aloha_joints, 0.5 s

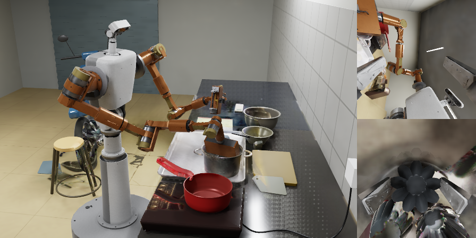R joints 158 -115 -39 -60 -18 98 -84, 609 -87 38, 8 43 -90, 98 -18 0, 64. L joints 51 95 -95 -88 -102 70 -25, 480 121 279, 0 -96 27, 0 27 96, 84. Camera 940 -1679 848, -32 88 -34, 94 34 0
[0.889, 1.657, -1.653, -1.532, -1.785, 1.213, -0.433, 1.00, 2.763, -2.006, -0.674, -1.053, -0.311, 1.717, -1.466, 0.76]

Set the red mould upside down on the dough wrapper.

[0.889, 1.657, -1.653, -1.532, -1.785, 1.213, -0.433, 1.00, 2.756, -1.957, -0.780, -1.050, -0.219, 1.764, -1.406, 0.72]
